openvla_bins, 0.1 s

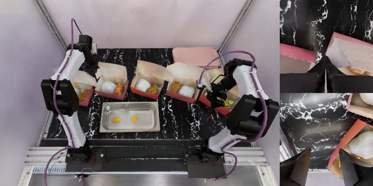R 382 49 804, -33 55 77, 19 -76 63, 58. L -268 -133 912, -2 9 100, 100 -7 2, 0. Camera 853, -1 -51 -86

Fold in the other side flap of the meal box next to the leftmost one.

105 127 128 130 118 110 170 130 129 127 128 123 119 0
